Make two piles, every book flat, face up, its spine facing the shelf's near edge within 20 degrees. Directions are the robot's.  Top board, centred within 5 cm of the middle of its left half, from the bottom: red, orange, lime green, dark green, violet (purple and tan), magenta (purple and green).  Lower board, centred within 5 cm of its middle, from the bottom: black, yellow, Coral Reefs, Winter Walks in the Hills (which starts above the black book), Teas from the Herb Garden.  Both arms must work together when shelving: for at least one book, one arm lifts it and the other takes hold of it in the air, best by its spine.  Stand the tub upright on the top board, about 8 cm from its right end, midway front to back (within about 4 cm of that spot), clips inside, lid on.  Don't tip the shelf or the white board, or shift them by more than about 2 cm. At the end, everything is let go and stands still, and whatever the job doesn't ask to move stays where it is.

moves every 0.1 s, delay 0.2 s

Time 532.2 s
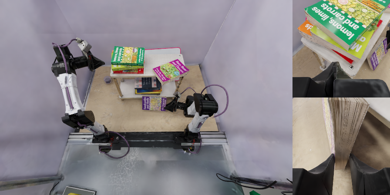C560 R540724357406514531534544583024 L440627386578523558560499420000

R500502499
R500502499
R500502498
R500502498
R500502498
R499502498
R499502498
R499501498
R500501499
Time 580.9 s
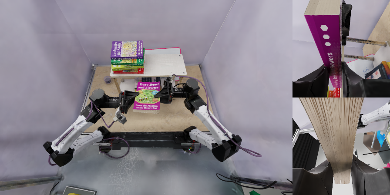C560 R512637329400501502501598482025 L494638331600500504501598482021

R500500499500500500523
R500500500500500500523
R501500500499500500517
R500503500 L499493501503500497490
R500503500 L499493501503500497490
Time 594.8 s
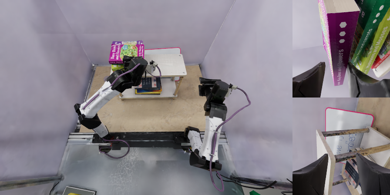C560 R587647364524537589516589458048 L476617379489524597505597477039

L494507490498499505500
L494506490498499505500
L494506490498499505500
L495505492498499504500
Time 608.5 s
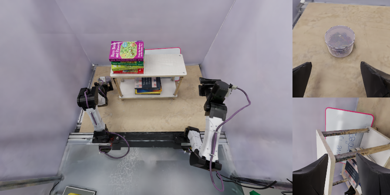C560 R587647364524537589516589458048 L409721415485517597599503514086

L503500507506502499500
L504498505506502500500
L504495504505502500500
L504494503505502501500
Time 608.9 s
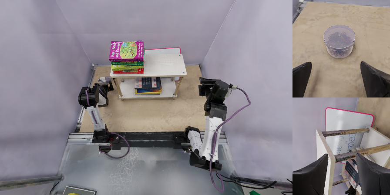C560 R587647364524537589516589458048 L409723416485515598599501515086

L503495503504502501500
L503496503504502501500
L503497503503502501500
L503498502502502501500
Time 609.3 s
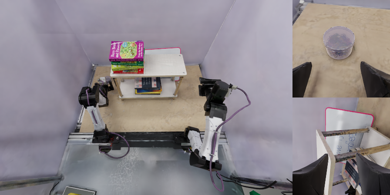C560 R587647364524537589516589458048 L409723417485513598599500515086

L502498501
L502498500
hold
hold
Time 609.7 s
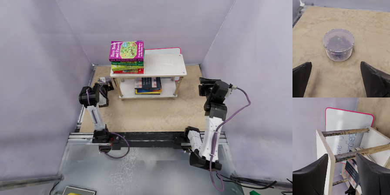C560 R587647364524537589516589458048 L409722417485511598599500515086

hold
hold
hold
hold
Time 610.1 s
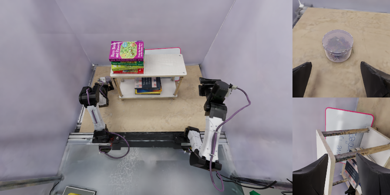C560 R587647364524537589516589458048 L410722417486510598599500514086

L499509506
L498517513
L498523519
L497525521
L497516521
L497506522
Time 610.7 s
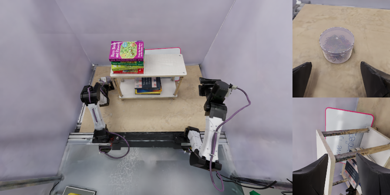C560 R587647364524537589516589458048 L410727421486512598599500514086

L497498521
L497498518
L498504513
L498509507497500499500
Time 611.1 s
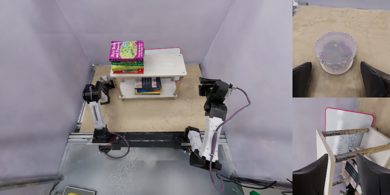C560 R587647364524537589516589458048 L409728428486509599599500514086

L498512505496500499500
L498512505496500499500
L498510508497500499500
L497509509497499499500
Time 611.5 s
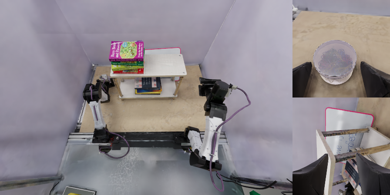C560 R587647364524537589516589458048 L408728431487508599599500513086

L498509507496499499500
L498510504496499499500
L498510501496499499500
L498509499496499499500
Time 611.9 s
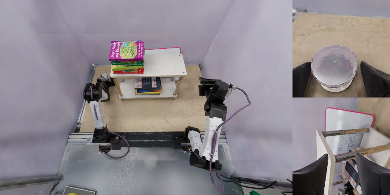C560 R587647364524537589516589458048 L408728434487507599599500513086

L499509499497499499500
L498509499497499499493
L498507499497499499493
L498506499498499499494
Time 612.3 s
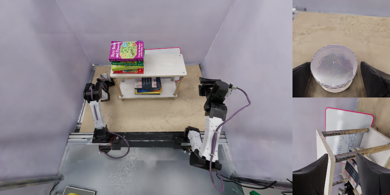C560 R587647364524537589516589458048 L408728434487509599599500513086

L499502500
hold
hold
L499499500501500500491
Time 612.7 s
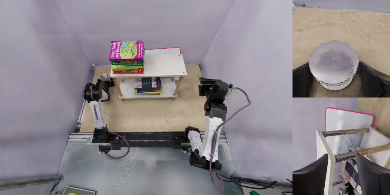C560 R587647364524537589516589458048 L408730434487511598599500513080

L499499500500500500491
L500499500500500500493
hold
hold
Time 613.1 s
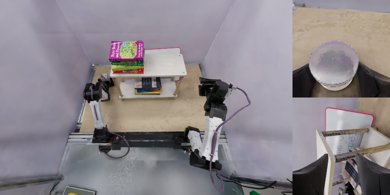C560 R587647364524537589516589458048 L408730434487511598599500513072

hold
L500499500501500500491
L500499500501500500491
L499499500501500500494
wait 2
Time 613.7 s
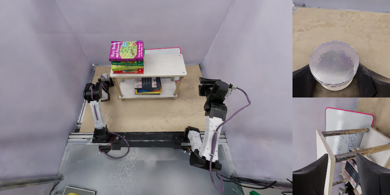C560 R587647364524537589516589458048 L408730434487511598599500513067

hold
L500499500500500500488
hold
hold
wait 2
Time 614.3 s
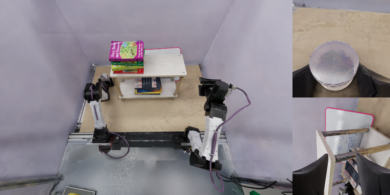C560 R587647364524537589516589458048 L408730434487511598599500513067

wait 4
L500486498
L500472495
L500460492
L501449489
L501436483
L502434476501501500490
L503436466499503500490
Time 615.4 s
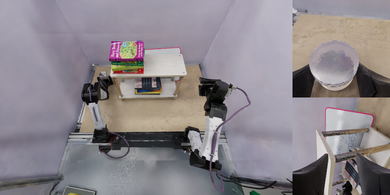C560 R587647364524537589516589458048 L408718433487510599599501513067

L504436461498504500490
L506440457497505500490
L505445454495504500490
L505451451494504499490
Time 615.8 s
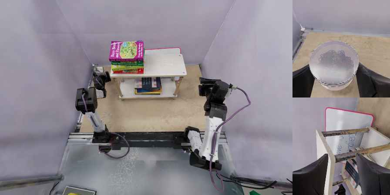C560 R587647364524537589516589458048 L411694424490506599599501510067

L506457450492504499490
L507462448491505499490
L508466447491505499490
L509466447491505499490
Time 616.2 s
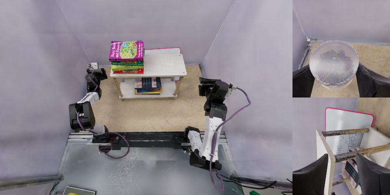C560 R587647364524537589516589458048 L412674413492503600600501508067

L510462448492505499490
L513456449493505500490
L515453448494505500490
L519458446494506500490
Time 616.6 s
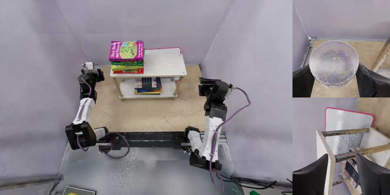C560 R587647364524537589516589458048 L415659398496506600600500504067

L523463445493507499490
L529469445493508499490
L534472446493510499490
L537480453493511500490
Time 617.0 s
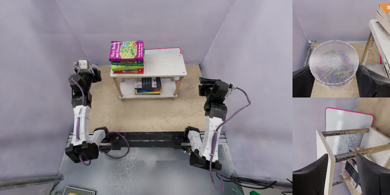C560 R587647364524537589516589458048 L419641382500505600600501500067

L538486460493511500490
L536492466493510500490
L523498476493506500490
L522499482494506500490
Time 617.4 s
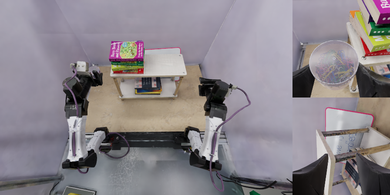C560 R587647364524537589516589458048 L431629367513505599599501487067

L525497484495506500490
L535491482497509500490
L528492486498507500490
L524493492498505500490
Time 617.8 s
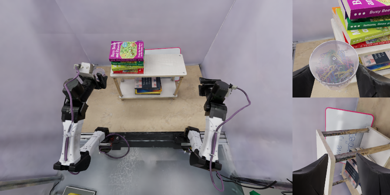C560 R587647364524537589516589458048 L441627361523509597597500476067

L524496497498504501490
L534495497498507501490
L529495498499505500490
L527495500499503500490
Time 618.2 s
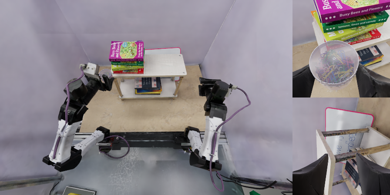C560 R587647364524537589516589458048 L455624357538510592593500462067

L527493502500502499490
L536490501501505499490
L529491502501504499490
L529490505502503498490
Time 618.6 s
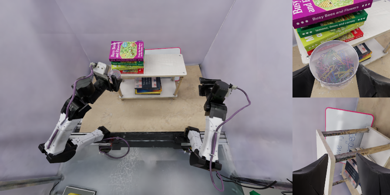C560 R587647364524537589516589458048 L464624356544512589590501455067

L531487505503503497490
L540484504504505496490
L532482503504504495490
L533485506504503495490
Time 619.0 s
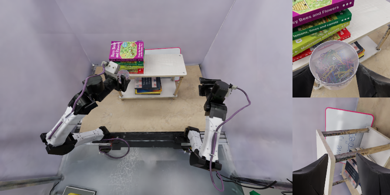C560 R587647364524537589516589458048 L477625356551515585585502448066

L534486507503503495490
L540484505504504494490
L533482504504503494490
L533484507504503494490
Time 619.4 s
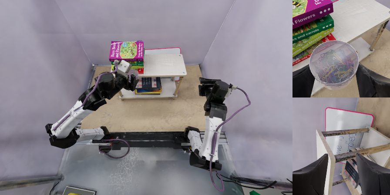C560 R587647364524537589516589458048 L487626358555517582583503444066

L534486509503503495490
L541484511503504494490
L534486508503504495490
L535489510503504495490
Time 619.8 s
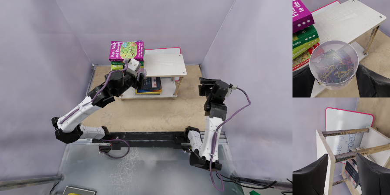C560 R587647364524537589516589458048 L498626361558516580580503441066

L535489511503505495490
L542485514504505494490
L536486511503505494490
L535489513503506495490
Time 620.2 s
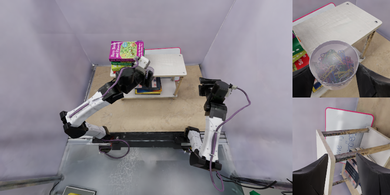C560 R587647364524537589516589458048 L510627366560516578579502439066

L534489515503506495490
L538486521504506494490
L530487518504505495490
L529491522503505496490
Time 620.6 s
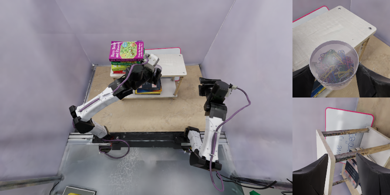C560 R587647364524537589516589458048 L520628370564516576576502435066

L525492526503504497490
L528488533504504496490
L522491526504504496490
L522496527503505497490
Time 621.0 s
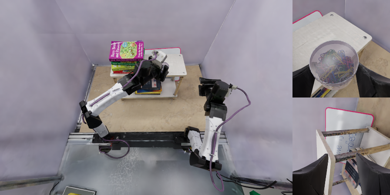C560 R587647364524537589516589458048 L530629376567515573574500432066

L522497528503505498490
L525492535504505496490
L519494528504504497490
L518503528503505499490
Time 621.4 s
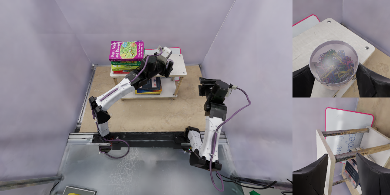C560 R587647364524537589516589458048 L538631385569514571571499430066

L518505528503505499490
L520500530504506498490
L515502527504504499490
L512508521503504500490
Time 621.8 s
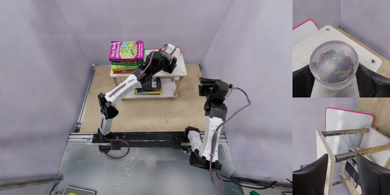C560 R587647364524537589516589458048 L546634396572512568569498427066

L508509515502503501490
L505504510503503500490
L503501509503502499490
L501501507504501499490
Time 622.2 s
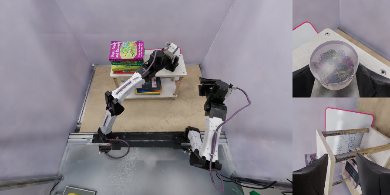C560 R587647364524537589516589458048 L550639401574513566567498426066

L500501508504501499490
L500502507503501499490
L500505507
L500506507
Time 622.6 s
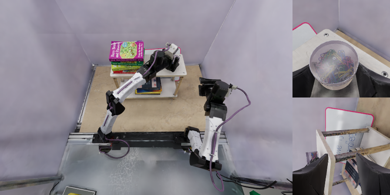C560 R587647364524537589516589458048 L551641401574512566566499425066

L500509508
L500510508
L499504507
L498500506503500499490
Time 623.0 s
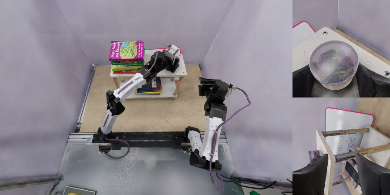C560 R587647364524537589516589458048 L552643402575513565566499425066

L497500505
L497501505
L497500505
L496500504
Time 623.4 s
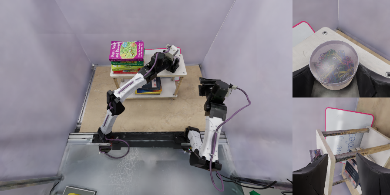C560 R587647364524537589516589458048 L552643402575511565566499425066

L496500504
L496500503
L496500501
L497501500
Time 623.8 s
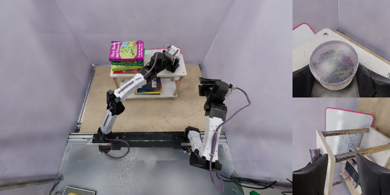C560 R587647364524537589516589458048 L552643403575510565566499425066

L497501499
L497501499
L497501499
L498501499
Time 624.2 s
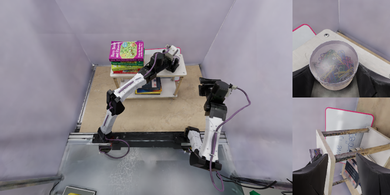C560 R587647364524537589516589458048 L552643404575509565565500424066

L498501499
L498501499
hold
hold
hold
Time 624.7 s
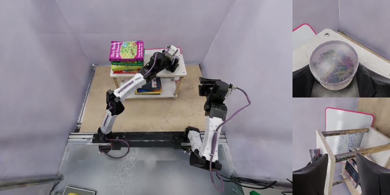C560 R587647364524537589516589458048 L552643404575510565566500425066

hold
hold
L501500499500500500509
hold
hold
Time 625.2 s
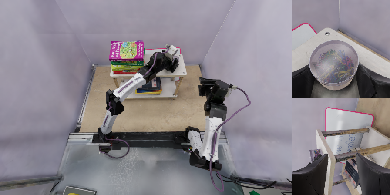C560 R587647364524537589516589458048 L551643404575510565566500425066

hold
hold
L501500499500500500514
L501500499500500500507
hold
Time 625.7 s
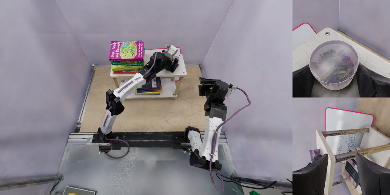C560 R587647364524537589516589458048 L551644404575511565566500425069

L502496500
L502496500
L501496501
L501496501
